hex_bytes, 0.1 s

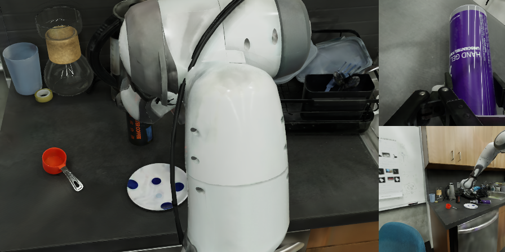R 107 806 768, 53 74 -40, -58 -3 -82, 46. Camera 831, 0 65 76, 100 0 0

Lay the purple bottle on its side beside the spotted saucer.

7FC7FA800800800800EBB
